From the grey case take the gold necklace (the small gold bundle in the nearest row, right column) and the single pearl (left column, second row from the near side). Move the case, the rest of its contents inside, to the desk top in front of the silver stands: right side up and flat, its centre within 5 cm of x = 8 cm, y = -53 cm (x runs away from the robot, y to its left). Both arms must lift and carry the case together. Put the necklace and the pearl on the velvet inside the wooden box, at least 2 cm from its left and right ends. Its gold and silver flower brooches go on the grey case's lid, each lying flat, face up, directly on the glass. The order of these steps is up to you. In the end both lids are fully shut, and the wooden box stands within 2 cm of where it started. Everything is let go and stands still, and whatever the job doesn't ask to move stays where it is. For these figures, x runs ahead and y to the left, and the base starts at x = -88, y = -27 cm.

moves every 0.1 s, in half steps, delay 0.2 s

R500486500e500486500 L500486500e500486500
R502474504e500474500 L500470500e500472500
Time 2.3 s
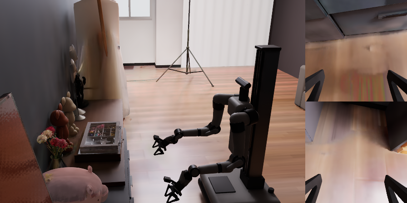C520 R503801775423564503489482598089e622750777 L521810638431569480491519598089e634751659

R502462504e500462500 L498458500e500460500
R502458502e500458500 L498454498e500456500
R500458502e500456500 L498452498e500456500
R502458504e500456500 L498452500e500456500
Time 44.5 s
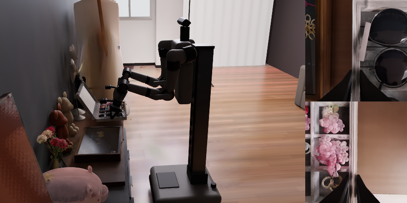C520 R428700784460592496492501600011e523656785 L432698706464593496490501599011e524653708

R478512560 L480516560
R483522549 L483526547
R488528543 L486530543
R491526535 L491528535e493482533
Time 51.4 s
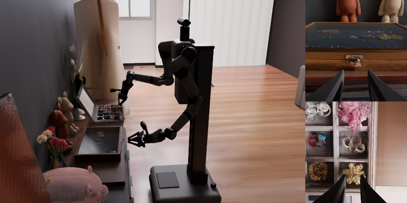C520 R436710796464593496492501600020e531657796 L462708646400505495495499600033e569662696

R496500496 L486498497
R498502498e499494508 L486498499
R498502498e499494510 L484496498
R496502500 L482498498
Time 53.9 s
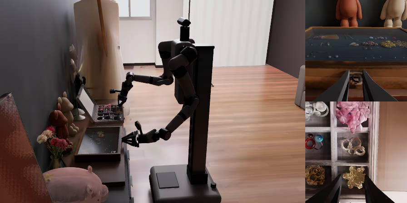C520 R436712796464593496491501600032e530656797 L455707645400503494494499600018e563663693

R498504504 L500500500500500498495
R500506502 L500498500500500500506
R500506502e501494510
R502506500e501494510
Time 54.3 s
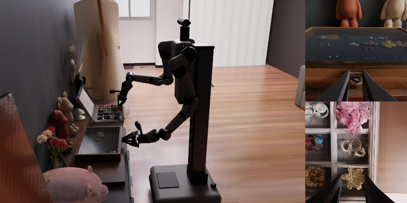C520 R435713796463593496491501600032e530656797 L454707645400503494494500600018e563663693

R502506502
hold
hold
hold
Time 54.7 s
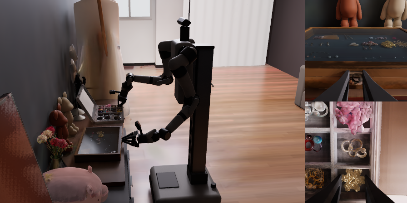C520 R435714796463593496491501600032e530656798 L454707645400503494494500600018e563663693

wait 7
R502498502502500500495
R500498500502500500495
R500496500500500500492
R500496498500500500492
R500498498500500500495
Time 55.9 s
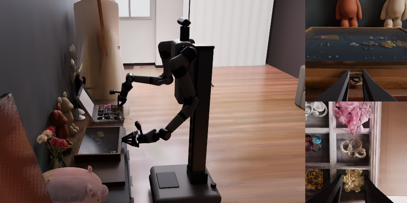C520 R435714796463593496491500600030e530655798 L454707645400503494494500600018e563663693

R500496498500500500495
R500486498500500500506 L500484500
R500476498 L500468500500500498500
R498468498 L496448500
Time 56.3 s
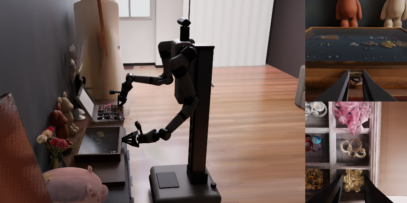C520 R435714796463593496491500600030e530655798 L454707645400504494494499600018e564663694

R498468500 L494436499
R500468498 L492426497498500500500
R496466498 L486418497
R493460487497500508500 L480408498
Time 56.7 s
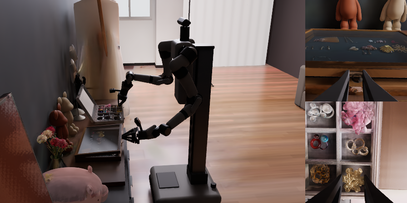C520 R436710795464593496490500600030e530655798 L455701645400508494494498600018e568662696

R492456479497500514500 L474404498498502502500
R493460465496500516500 L466398497498502500500
R499474452495498514500 L462396498496502498500
R497488429495492510500 L454396498496502498500
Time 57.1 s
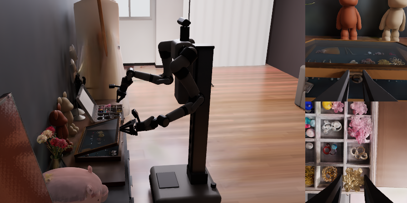C520 R433700792456590496490499599030e531656797 L451686645401512494494497600018e570662696

R491494407495484508500 L448394499494502499500
R488496396495480508500e489498487 L444398499494502499500
R483494402497480508500 L444402497496502500500
R484498398497480506500 L440408498497502494500
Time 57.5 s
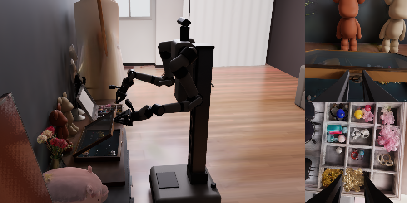C520 R433700776452587490481500598030e531658793 L443672644402518494493497600018e565662692

R480492398497480508500 L438412500495502489500e437490444
R480490396497480510500 L434414502495502487500e428484437
R480490398497480510500 L434418500495502485500
R482492396497480508500 L432424500497502486500
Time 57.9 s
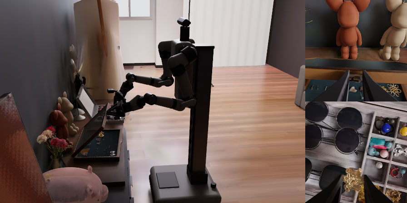C520 R431701755451585481466501594030e528657790 L432661643405530494493497600018e553661684

R480490396497480508500 L430428501497504486500
R480486396495478508500 L430436501498504484500
R484484394495478508500 L432442501498504484500
R492480393498476504500e466484459 L434448500498502484500
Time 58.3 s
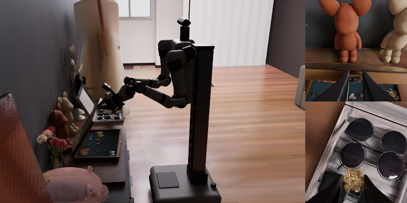C520 R429702734451583473452501588030e522655785 L419654643411545495493497600018e537655675

R501476390500472500500e460480456 L436454500498502484500
R505472388500470498500 L436458500497502486500
R505470392500470498500 L438460500497502486500
R506472394502472498500 L440468498497502486500
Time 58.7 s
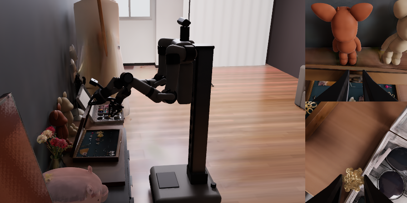C520 R429700713457583464436500577030e514651778 L407649643418557496493498600018e520645668

R507470394502472498500 L442472498497502486500
R512472397500472498500 L446480497499502486500
R512474405500474498500 L448482495499500486500
R516484419500484500500 L454488497499500486500
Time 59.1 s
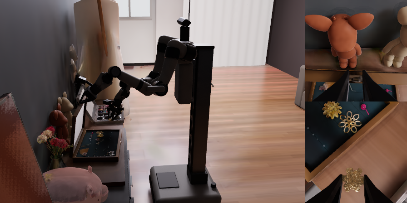C520 R432698696466585460424500565030e506646771 L397647642425566496494499600018e509633666

R521490432498494502500 L458488498501500488500
R530498439 L474488497
R538508443 L490488499
R537512455 L498492500
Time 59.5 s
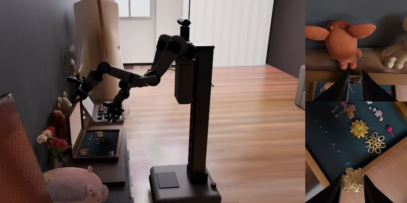C520 R435696682470585457418500557030e502641762 L389647642432573496494500600018e499620667

R526504462 L498490502
R511496475 L498490502
R506492484 L498492502
R503492492 L498494502
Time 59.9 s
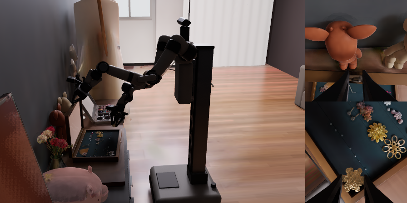C520 R441699675470585457418500557030e504642757 L389647642433574496494500600018e498618667

R503494494 L500494500
R503494494 L498494500
R503494494 L498494502
R503494494
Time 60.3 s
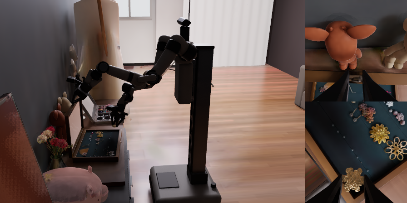C520 R441699674470585457418500557030e505642757 L389647642433574496494500600018e498618667

R500494496
R498494498
R498496498
R500496498
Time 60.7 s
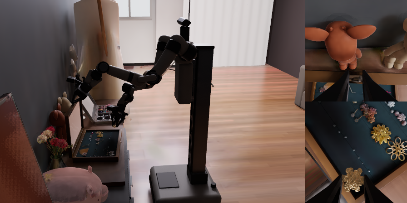C520 R441699674470585457418500557030e505642757 L389647642432574496494500600018e498618667

hold
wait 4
L500496500500500500532
L500496498500500500532
L502498498498500500520
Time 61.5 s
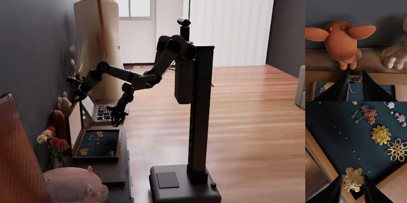C520 R441699674470585456418500557030e505642756 L388647642432573496494499600029e498618667

hold
hold
hold
hold
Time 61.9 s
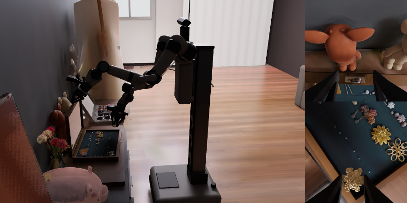C520 R441699674470585456418500557030e505642756 L388646642432573496494500600048e498618667

R499502494 L508484497
R497508488 L515468495
R496510481 L550474479499500506500
R494510477 L584490466501502512500
R492508475 L608550444498516496500
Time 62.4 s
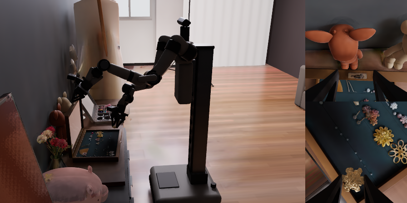C520 R441701671470585456418500557030e504641754 L391639642429570496495501600048e503621663

R490508477 L612594438494530481500
R492508481 L605598433488542475500
R493508485 L594592440487550471500
R493508493 L592590438487552469500
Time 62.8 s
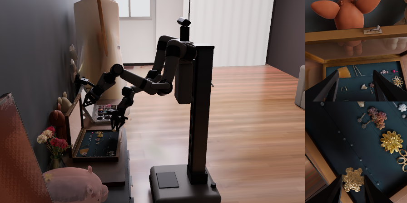C520 R441704668471585456418500557030e504639750 L409650633432574506510502599048e518628651

R494510497 L595590435487550469500
R494510501 L592592441489546469500
R494510501 L588590444489546471500
R496510502 L567564454490534479500
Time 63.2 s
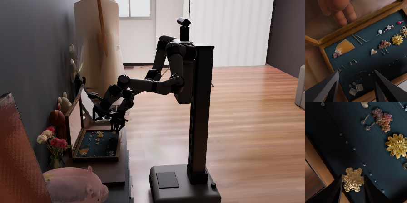C520 R441707666470585456418500557030e503637747 L429670621456587523551503586048e532619636

R496510502 L550544465492524483500
R496504500 L524520484497512492500
L509504495
R496494500 L500496498
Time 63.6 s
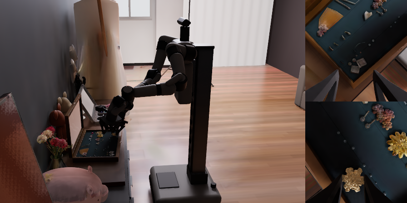C520 R441710666470585457418500557030e503637747 L440681614472592526567500575048e535615634

R496496502 L500494498
R496496502 L500496500
R496498502 L500496498
L500496498
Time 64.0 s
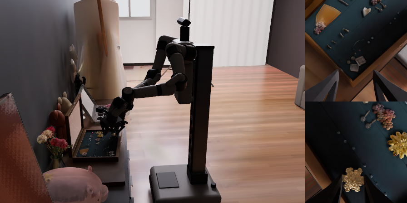C520 R441709666470585457418500557030e503636746 L440681614472592526567500575048e535615634

L500496500
R498496500
R498496500
R498496500
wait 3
R500498500500500500514
R500498500500500500508
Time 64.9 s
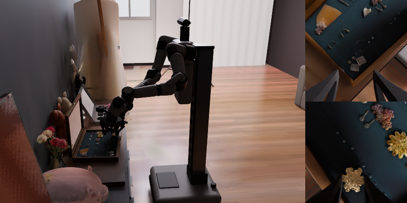C520 R441709666470585457418500557030e503636746 L439681614471592525567500575048e535615634

hold
hold
hold
hold
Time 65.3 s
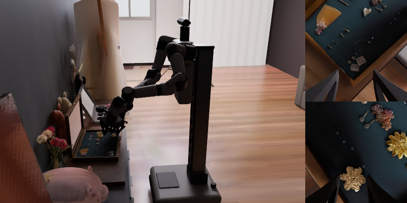C520 R440709666470585457418500557038e503636746 L439681614471592525567500575048e535615634

R502480500
R502460500
R499444506
R503444514
R492464558504508500500
